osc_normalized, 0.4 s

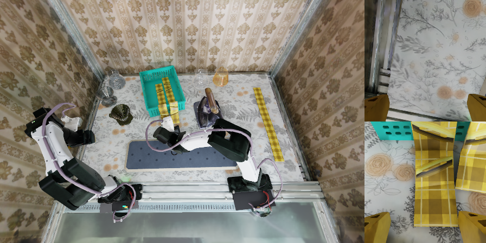R 304 74 23, 74 21 -63, 26 -97 -1, 64. L 203 444 157, 19 3 -98, 18 -98 1, 70. Camera -124 1 852, 50 -1 -87, -7 -100 -3

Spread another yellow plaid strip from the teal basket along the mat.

[0.001, 0.002, 0.004, 0.006, -0.004, -0.006, -0.38, 0.000, 0.000, 0.000, 0.000, 0.000, 0.000, -0.52]
